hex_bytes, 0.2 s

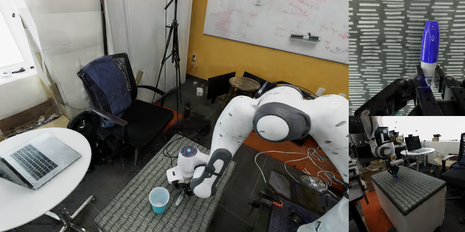R 102 915 484, 2 100 -1, 84 -2 -54, 20. Camera 951, 4 62 78, 100 -6 0

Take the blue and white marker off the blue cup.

7FE80283F800800800FEF
